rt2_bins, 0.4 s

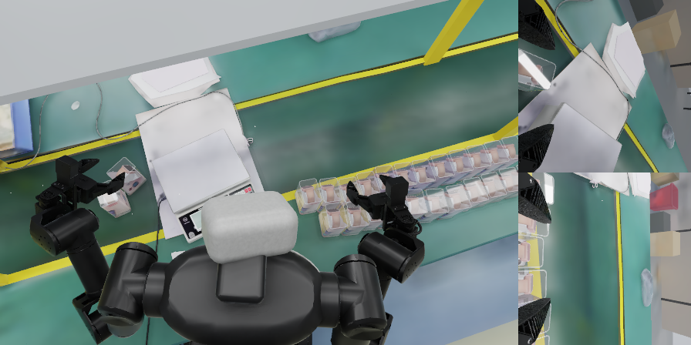R 379 -344 246, 81 20 -56, 25 -97 2, 92. L 377 448 239, 76 -30 -58, -39 -92 -3, 92. Camera -33 -26 1284, 37 1 -93, 5 -100 1

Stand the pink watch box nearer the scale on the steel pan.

0 128 128 128 128 128 128 0 132 147 114 135 149 112 0
